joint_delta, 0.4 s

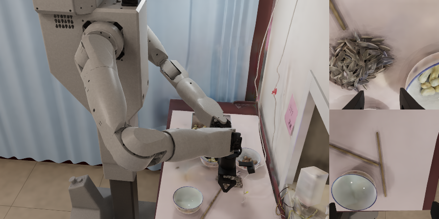R joints -62 -63 90 101 -140 -43 -59, 502 -298 285, 0 1 -100, -1 -100 -1, 89. L joints 30 22 -64 -79 -54 4 75, 497 7 117, 4 -1 -100, -69 72 -4, 34. Torso joints -63. Base. Head 0 62. Camera 389 -1318 1314, -10 82 -56, 99 13 0

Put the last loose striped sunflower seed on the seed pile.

L465547485418489517512501 B500500500
